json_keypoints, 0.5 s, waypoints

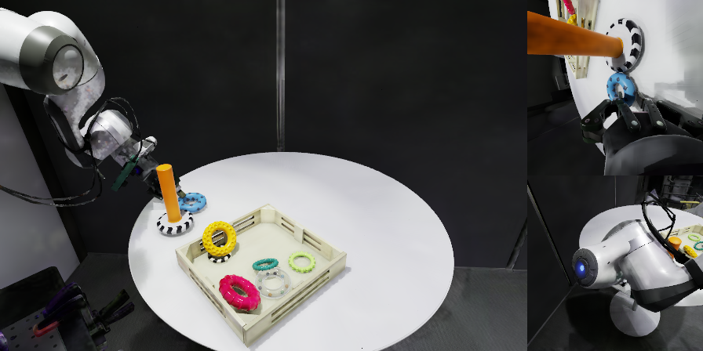R 561 292 26, 36 -64 -68, -34 59 -73, 37. Camera 191 -506 568, 60 64 -49, 72 -69 -2
{"arm": {"points": [517.8, 368.2, 107.7, 570.6, 274.7, 46.9, 551.2, 308.6, 5.0]}}

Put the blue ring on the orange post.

{"arm": {"points": [517.0, 366.6, 106.4, 569.8, 274.4, 43.6, 549.8, 309.4, 2.1]}}
